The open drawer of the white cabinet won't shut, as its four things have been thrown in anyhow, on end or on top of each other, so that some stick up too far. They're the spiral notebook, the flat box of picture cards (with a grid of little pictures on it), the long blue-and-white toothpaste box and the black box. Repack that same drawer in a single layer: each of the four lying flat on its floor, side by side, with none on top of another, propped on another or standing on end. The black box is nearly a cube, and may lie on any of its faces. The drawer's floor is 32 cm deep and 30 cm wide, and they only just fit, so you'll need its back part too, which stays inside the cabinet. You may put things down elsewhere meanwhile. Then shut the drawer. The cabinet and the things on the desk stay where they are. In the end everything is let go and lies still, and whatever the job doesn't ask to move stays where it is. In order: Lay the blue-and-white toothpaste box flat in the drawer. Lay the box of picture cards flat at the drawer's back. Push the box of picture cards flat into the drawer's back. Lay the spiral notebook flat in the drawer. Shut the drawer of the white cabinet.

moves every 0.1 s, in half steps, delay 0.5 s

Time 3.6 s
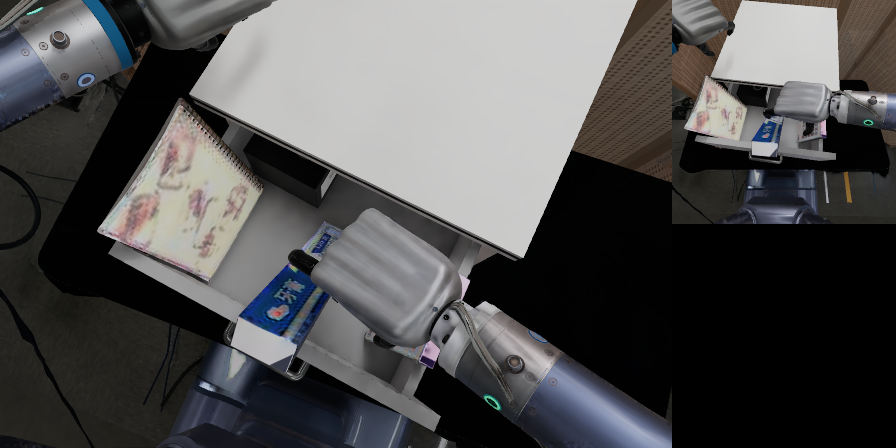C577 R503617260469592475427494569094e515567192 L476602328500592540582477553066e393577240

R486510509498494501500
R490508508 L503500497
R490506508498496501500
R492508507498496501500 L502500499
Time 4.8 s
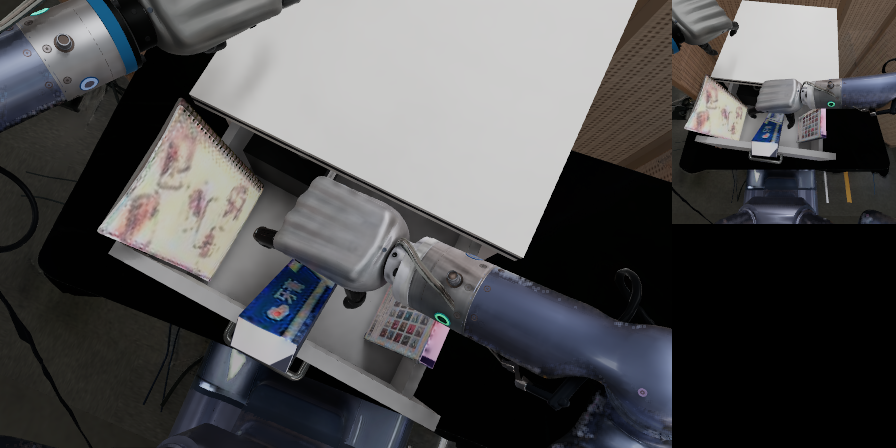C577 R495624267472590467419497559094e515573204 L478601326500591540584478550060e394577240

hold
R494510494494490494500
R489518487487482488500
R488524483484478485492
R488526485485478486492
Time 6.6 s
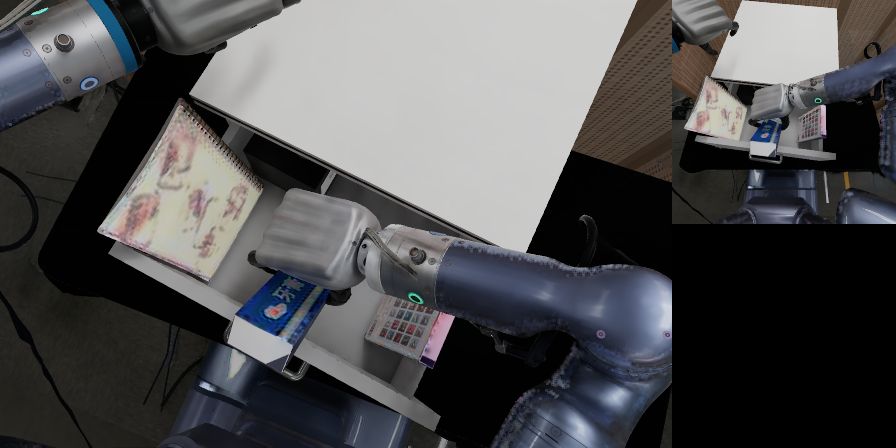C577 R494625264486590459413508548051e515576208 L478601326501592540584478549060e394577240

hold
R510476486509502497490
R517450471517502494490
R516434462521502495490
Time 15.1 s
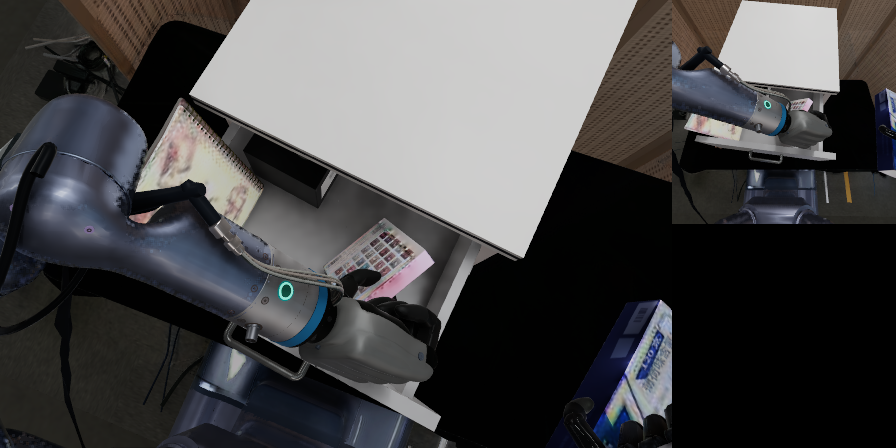C577 R563612231501597525429483568051e544568163 L512620264522572565560543432017e424583253

L507522521525526506490
L507524519528526507490
L505524520528524507490
L505524520528524507490
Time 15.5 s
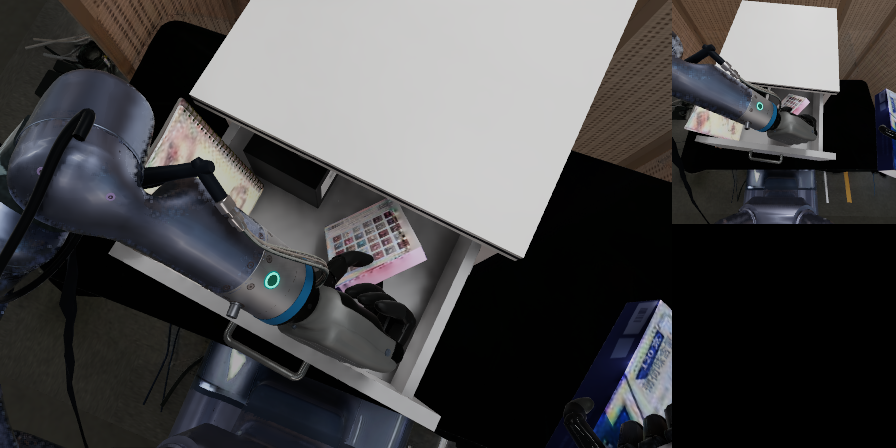C577 R563612231501597525429483568051e544568163 L510623269536562570544556429017e427585254

L503524520528526507490
L503524520526526508490
L502526523527526510490
L497528529526526512490
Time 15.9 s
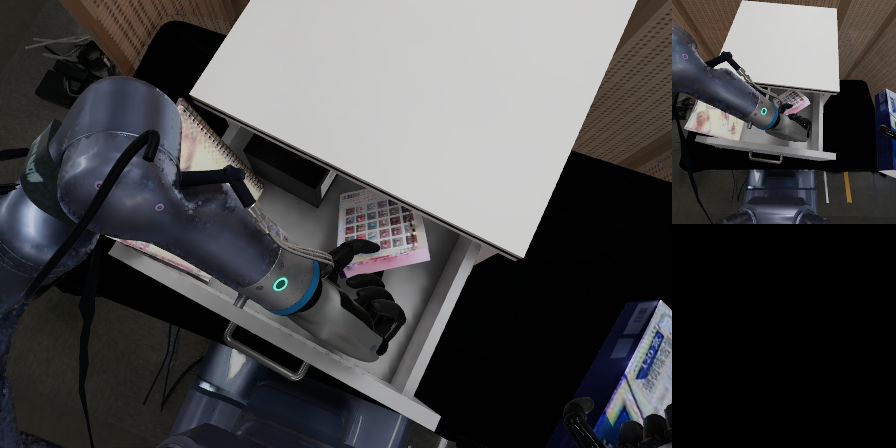C577 R563612231501597525429483568051e544568163 L512627272548549573528570434017e430586254

L494528530524526513490
L489530534522526513490
L484530533520528514490
L479536542520524514490
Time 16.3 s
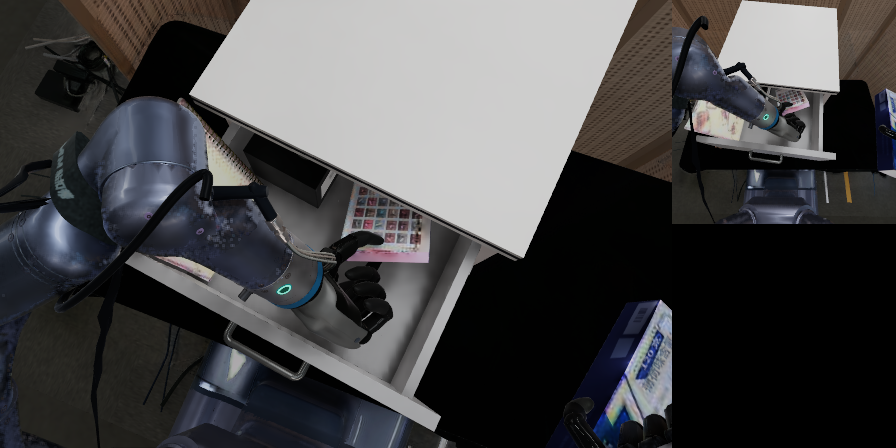C577 R563612231501597525429483568051e544568163 L513632276561537570512583445017e431587254

L479540548520520514490
L490536548515510507490
L502530546511502500490
L506516528506500498514
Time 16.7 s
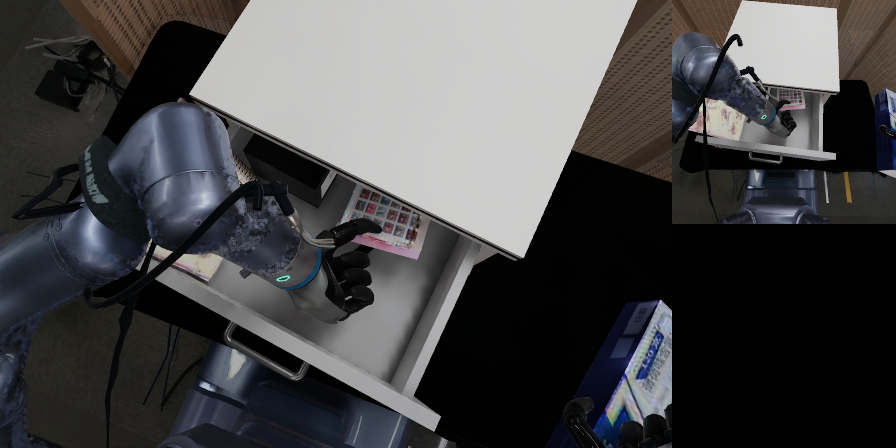C577 R563612231501597525429483568051e544568163 L512637281571532563497590457017e434588255

L500504513502498499511
L504492499502500499525
L507488495502500499519
L504486492500500500528
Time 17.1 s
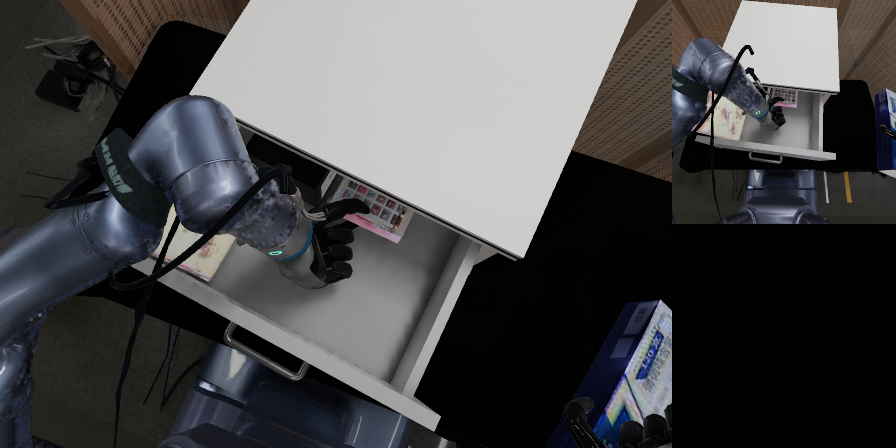C577 R563612231501597525429483568051e544568163 L509644290577530556484594471017e434591257

L498490494501500502521
L496492489504500499529
L497490484506500498521
L495488480504500499524
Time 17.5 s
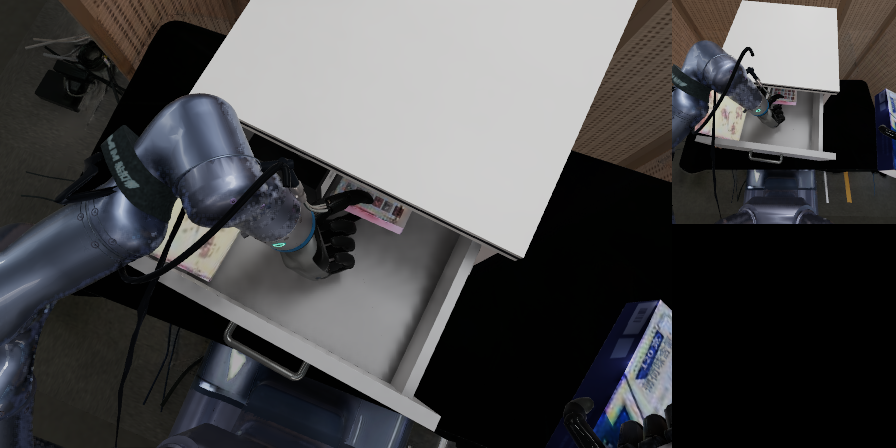C577 R563612231501597525429483568051e544568163 L510645292578528556485595473028e434592257

L495490479502500499517
L492492473502502499511
L491496474501502497505
L491498480
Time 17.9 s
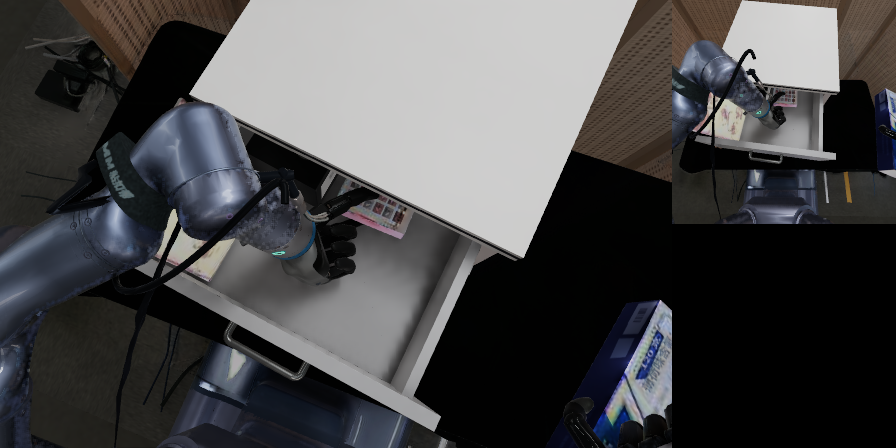C577 R563612231501597525429483568051e544568163 L510643290577528557485595473058e434590257

L497498499
L503498509
L505502513
L505502513
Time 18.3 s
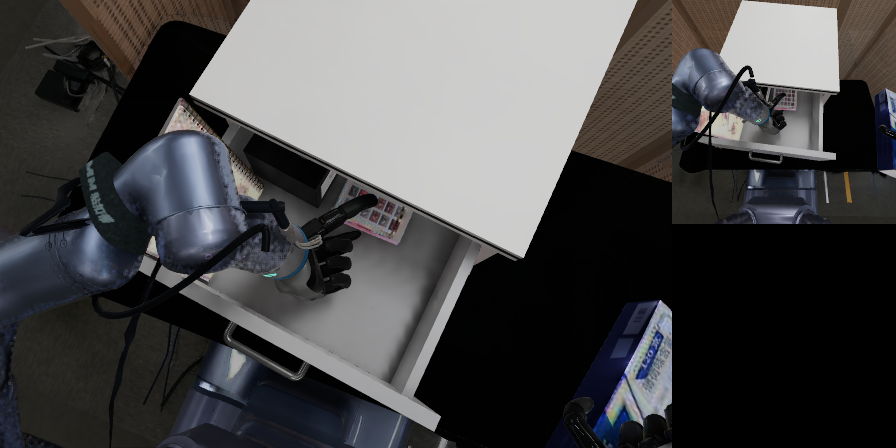C577 R563612231501597525429483568051e544568163 L508642285578527557485596475081e430588256

L505502515
L503502516
L501502510
L499502504
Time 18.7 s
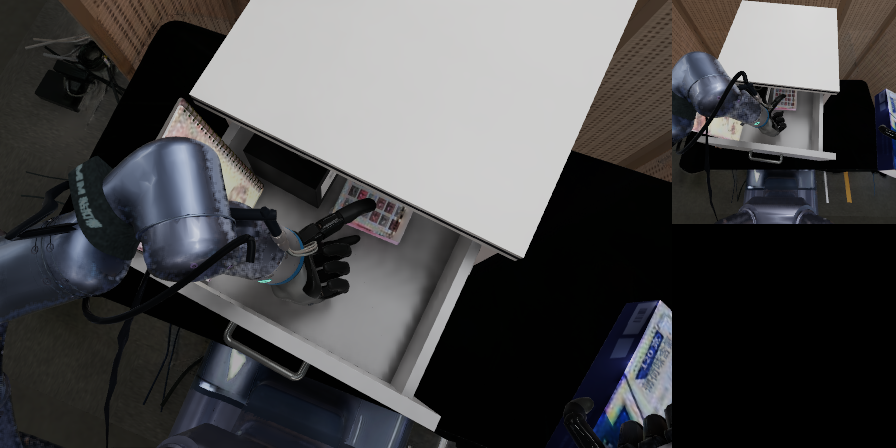C577 R563612231501597525429483568051e544568163 L508641284578526557487596475081e428587256

hold
hold
hold
hold
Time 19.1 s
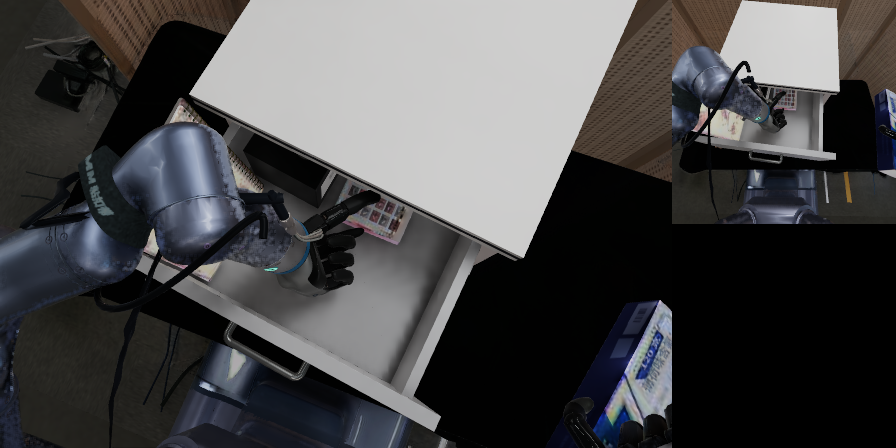C577 R563612231501597525429483568051e544568163 L510641287578526557487596475081e430588256

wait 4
L497492486492486496500
L496482470485472488500
L502480465481470483500
L504484475483470483500
L505488483484470485500
L508488480483470483500
L507492485483470483500
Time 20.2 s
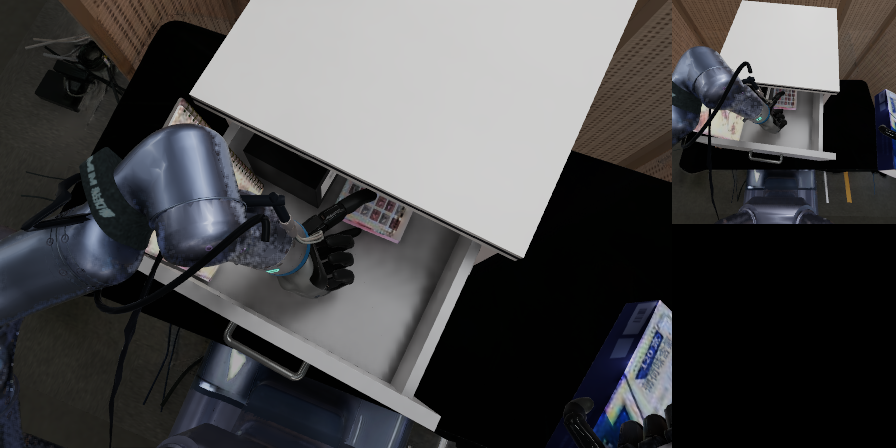C577 R563612231501597525429483568051e544568163 L509641286573527562490595471081e430588256

L508494487483470483500
L509496490483470483500
L512498492483470483500
L509498497483468483500
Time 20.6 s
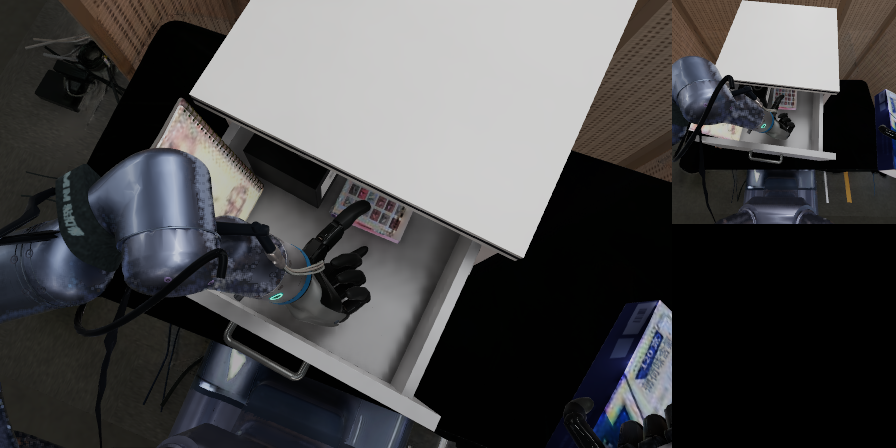C577 R563612231501597525429483568051e544568163 L509639281560528575508591460081e425585255

L508498499484468485500
L509498501486470484500
L508498499485470482500
L508500499483468483500
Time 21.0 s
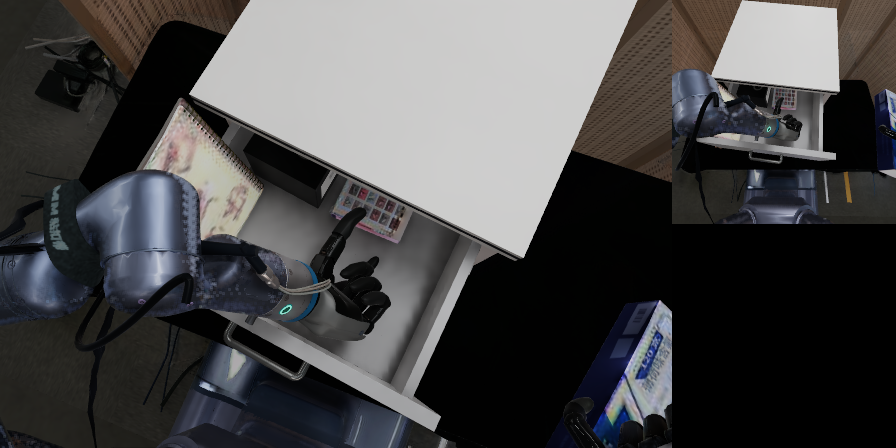C577 R563612231501597525429483568051e544568163 L510638279545531583528584453081e421584255

L507500502483468483500
L507500502483470483500
L507500502483470483500
L505502502483470483500
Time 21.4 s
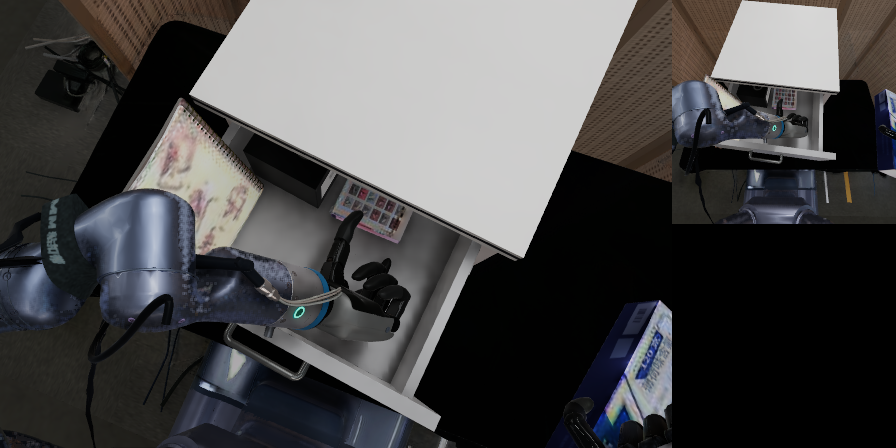C577 R563612231501597525429483568051e544568163 L512639279531536588546575453081e419583254

L506502504485470482500
L506506511486470484500
L507508513486470484500
L509518518486468484500
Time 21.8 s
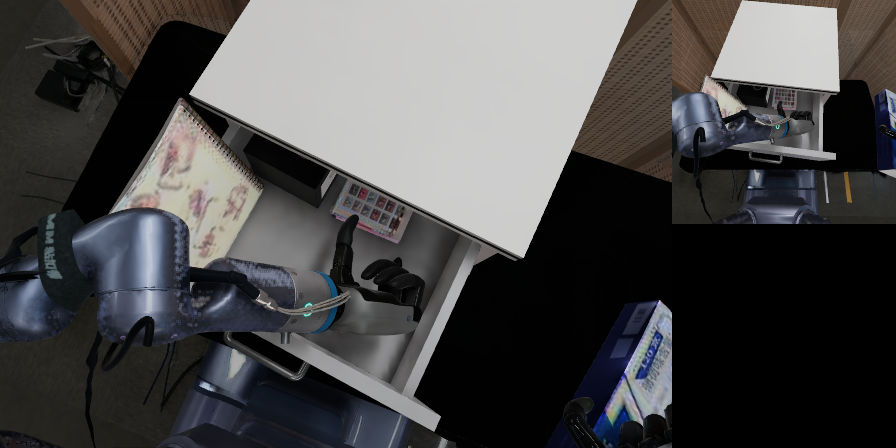C577 R563612231501597525429483568051e544568163 L513640279513546588567561458081e417582253

L512524523486468484500
L511524532490478491500
L510518533496488495500
L506516528496492495500
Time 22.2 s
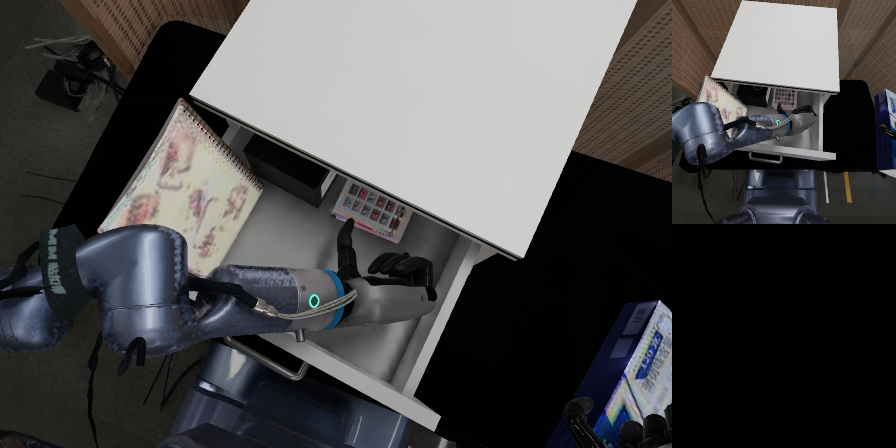C577 R563612231501597525429483568051e544568163 L513642280499557582582548468081e416581251

L502512518497494497500
L495504515
L491500512
L487498511
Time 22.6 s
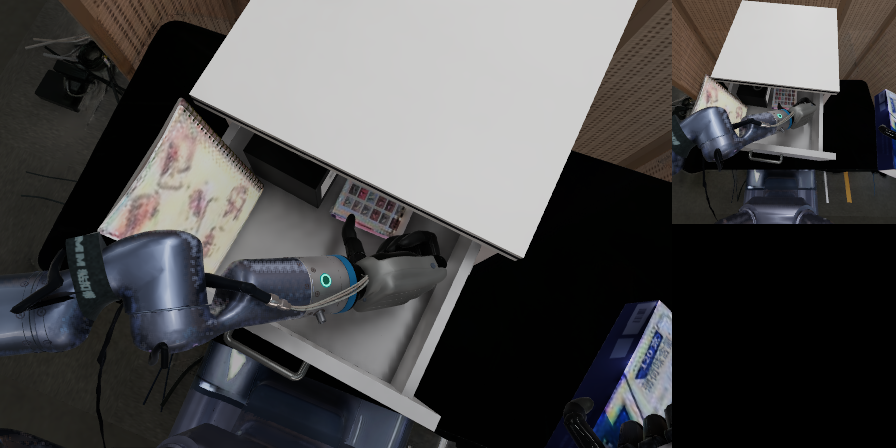C577 R563612231501597525429483568051e544568163 L515646284489564576590539480081e418580250

L491498505
L491500505
L489500504
L485500505
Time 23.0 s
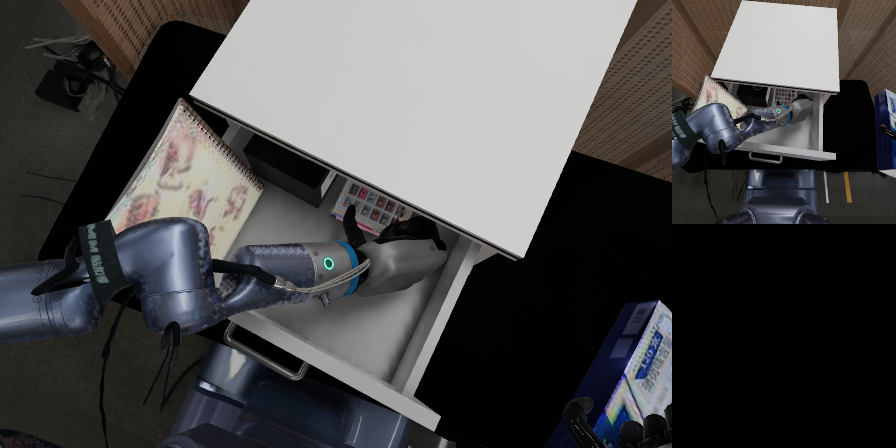C577 R563612231501597525429483568051e544568163 L515648288487565575591537483081e419581252

L489498504
L494498502
hold
hold
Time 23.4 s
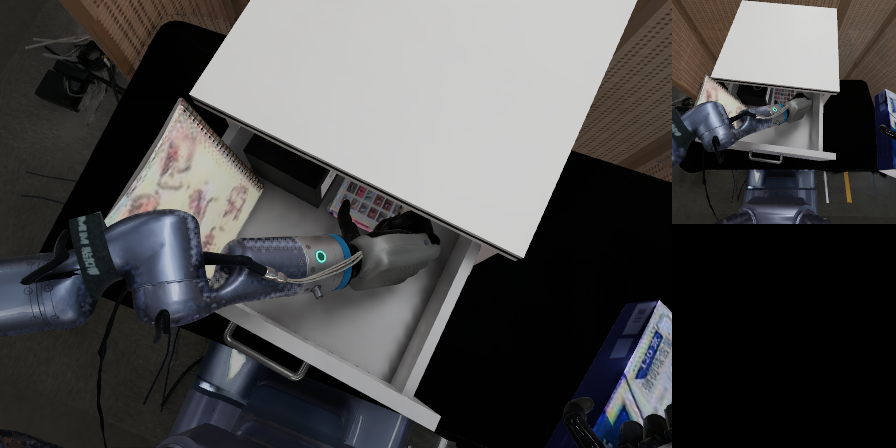C577 R563612231501597525429483568051e544568163 L513648290487565575591537483082e417582253

hold
R472490506496494501490 L494486477493504498496
R445480511494488502490 L490472453488508496500
R431474514494482500490 L488464443487510494500
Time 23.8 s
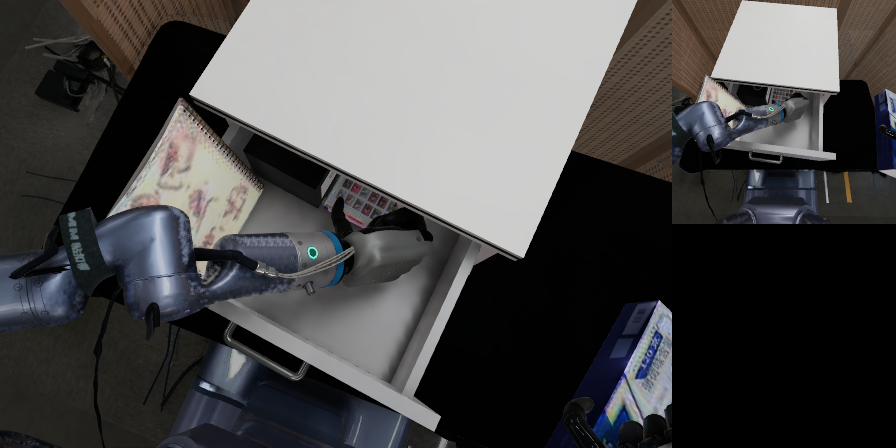C577 R563612231501597525429483568051e544568163 L512648291487565575591537483082e416582253

R458484508496488499490 L492478465492506496500
R459486510496488499490 L483472481490504495491
R445484513492486503490 L471456483487506494491
R429478517494482500490 L466442482485504493500
R459488510496488499490 L479466488490502497500
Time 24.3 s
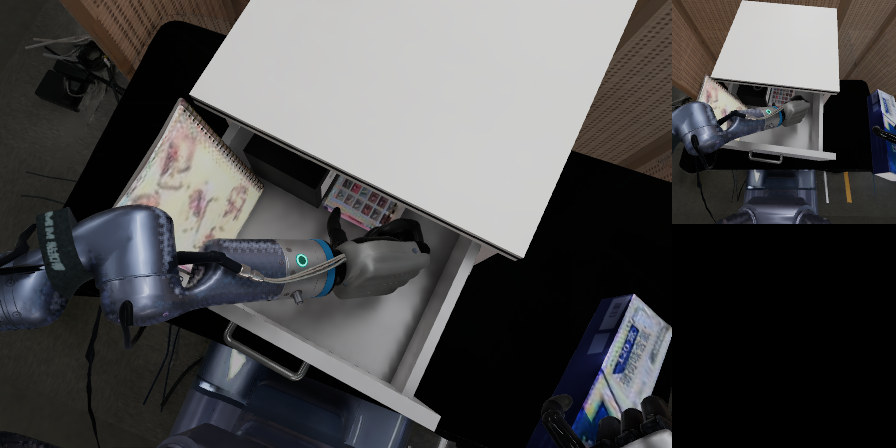C577 R558610232499597523427484566051e542567164 L511646286490568572591535479082e412582253

R458492513496490499490e503502490 L476466498492502494495
R445492519492488503490 L467454503489504493494
R428488524492484503490 L461440510486502490500
R459494517496490501490 L476466504492502494500
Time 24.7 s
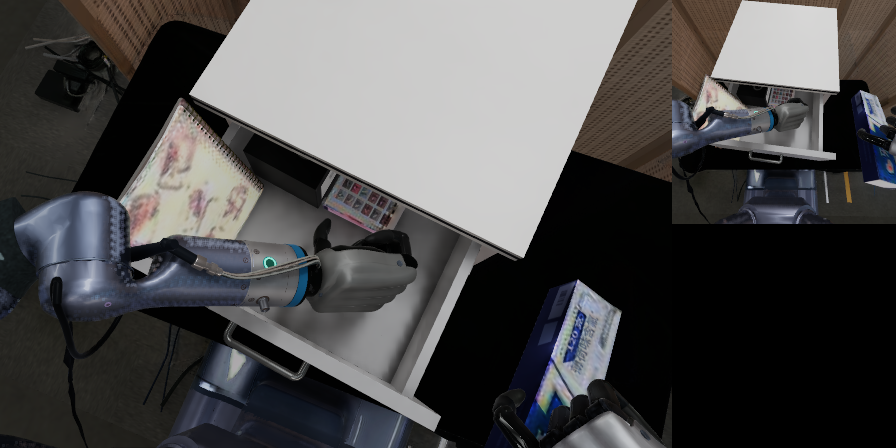C577 R545606234494598517420485558051e539566163 L506637280497574567591529472074e404582252

R462500520496492501490 L472468506492502494500
R452506526492494503490 L462456507490504491500
R441506530492490503490 L456446514490502489500
R448510527494494500490 L453450510488502489492
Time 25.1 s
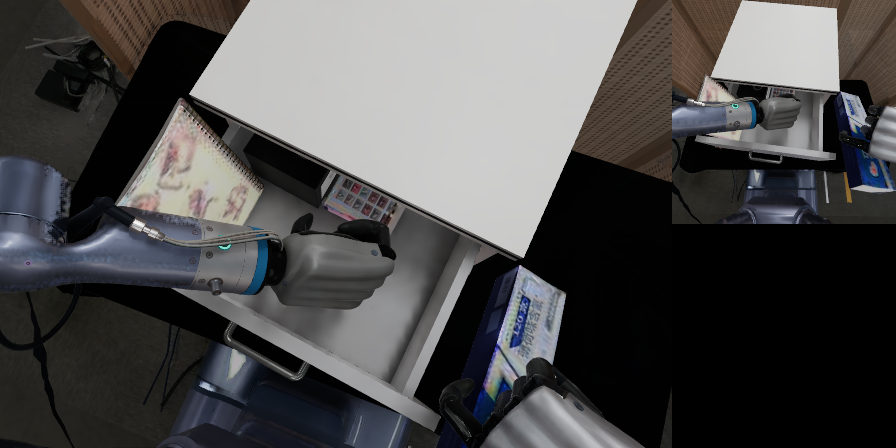C577 R534604237492599511415487552051e539567162 L500628280502579562592523468068e398583251

R456514526496498499490e516506503 L450448509487502488492
R459516523494498500490 L452450509489502487500
R463520526494500500490 L450454507491504486500
R465522527496500499490e494494519 L446454509491504486500
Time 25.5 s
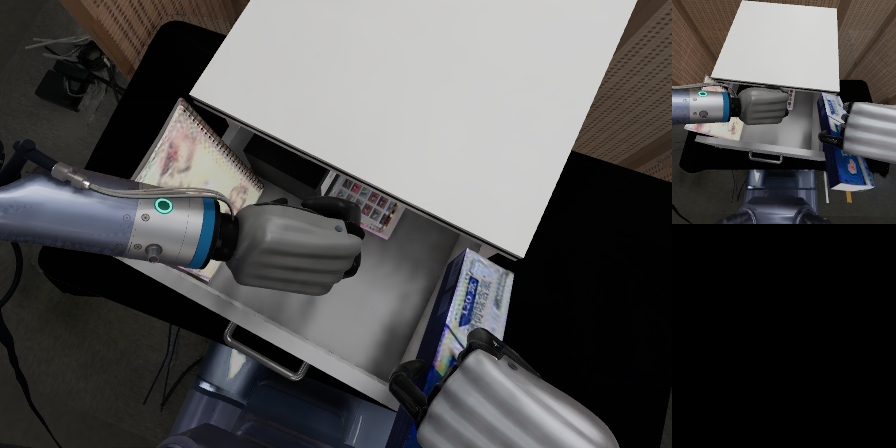C577 R526604241490599507413488548051e541567161 L495621281507582558592517465068e394584251

R466524525493500498490e454476531 L446456509491502486500
R472534529489504498490 L443462507490504484496
R478536533492504496490 L438466509490504483500
R484532533495504498490 L444472509488504485500
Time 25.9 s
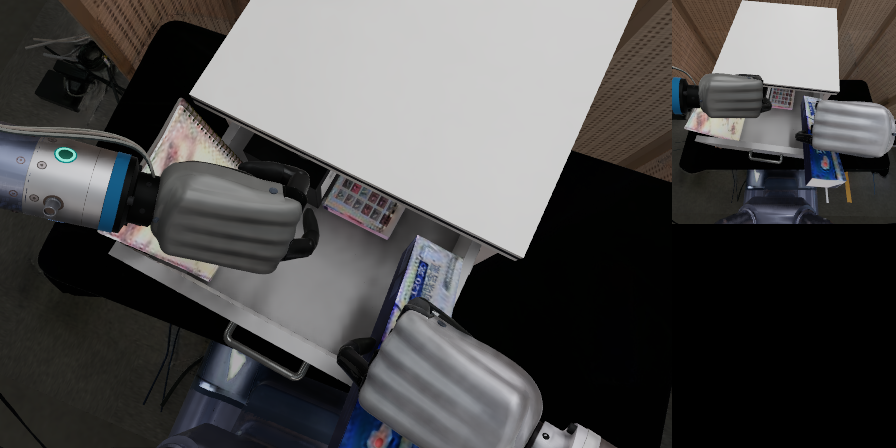C577 R515608246489599500412490546051e546569162 L484609283516585550592505462059e389586249

R496532544497504497490 L441482508488504485500
R508534559499504496490 L433492509488506483500
R510522539 L456498507492504488500
R513518538501502496490 L468506505494504489500
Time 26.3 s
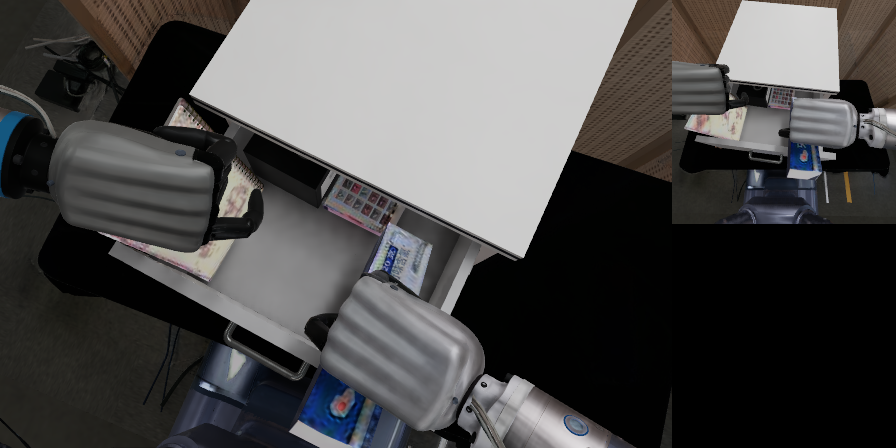C577 R509613251490599496412494547051e541567168 L473601285526586544591493460057e384588249

R521518552506500492490 L462510505493504487500
R519516540504502494490 L469512509494502494500
R516516528511500488490 L480508503496502495500
R520518533517498477490 L482506502496502495500
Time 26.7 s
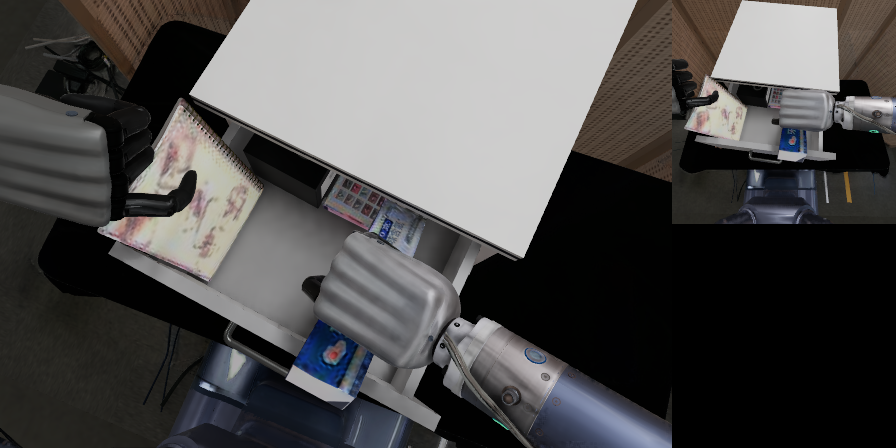C577 R509619260493600494413497549051e535565178 L461597288537585537589480458056e381593251

R518524521518498468490 L486506503496502495500
R513524506518498466490
R509526495516498467490e475490460
R513530493515498465490e474492463
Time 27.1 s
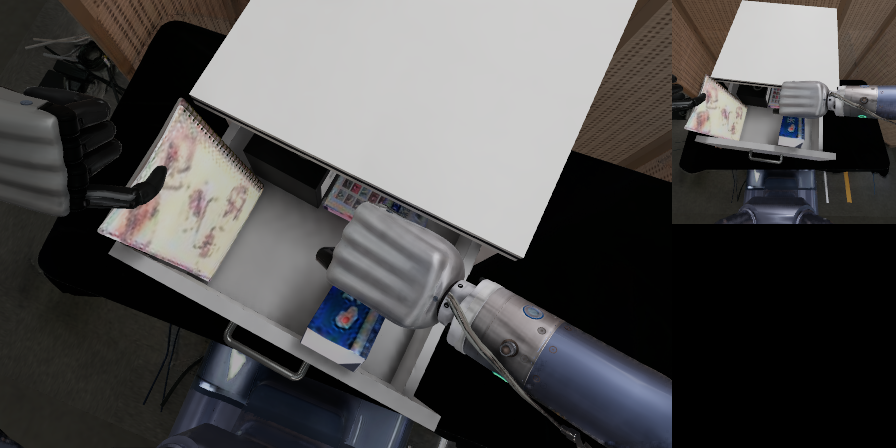C577 R512623268498600498413499549051e533566185 L454599289543584533586473457055e379597252

R516544492508498463490
R517552494504498464490
R511534496503500478490
R509528497499500485490
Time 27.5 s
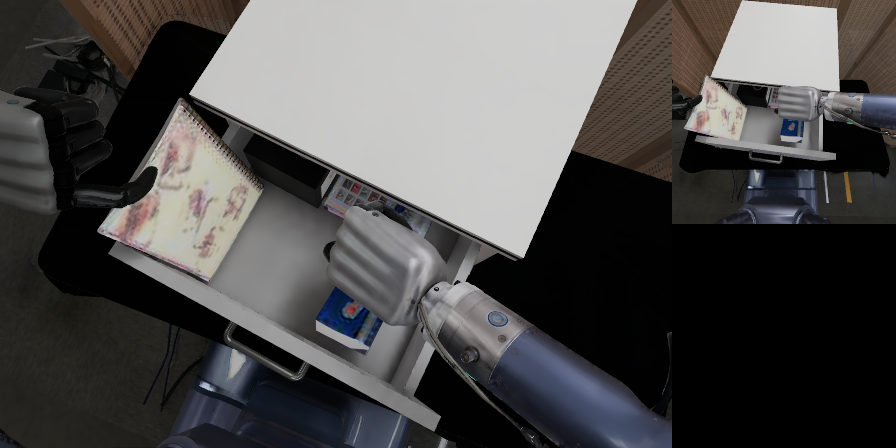C577 R515628272520597511413512548051e531565181 L452600289545584531585471457055e378598253

R511530500499498485490
R510534499497498486490
R509526501498500488490
R507518502499500492490
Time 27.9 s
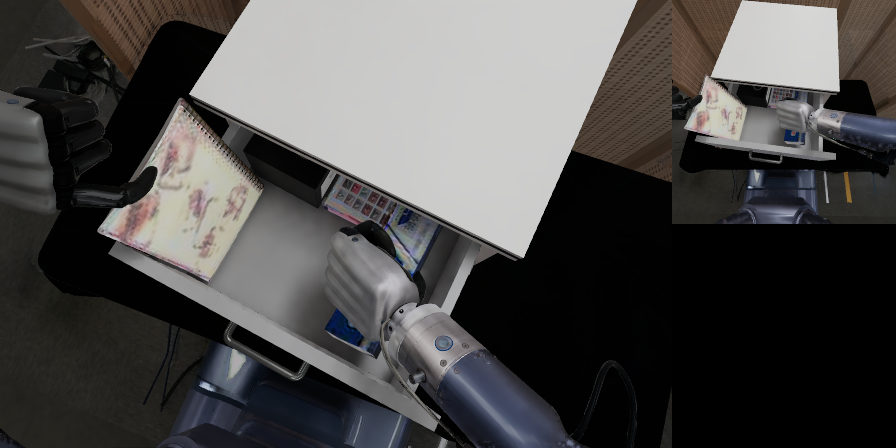C577 R518635270540590517417529547051e526564177 L452600289545584531585470456055e378598253

R504514501
R504512501
R504512501
R504512501
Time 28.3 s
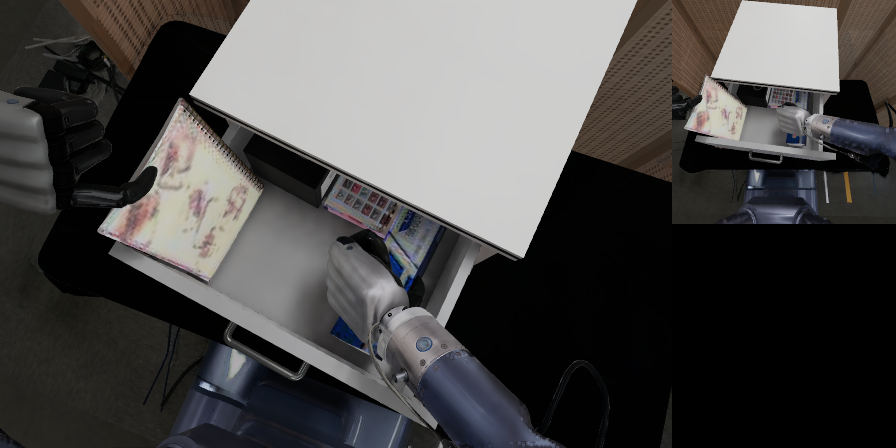C577 R519642270550585517420538546051e523564178 L452600289545584531585470456055e378598253

R503512501
R503512501
R503506501
hold
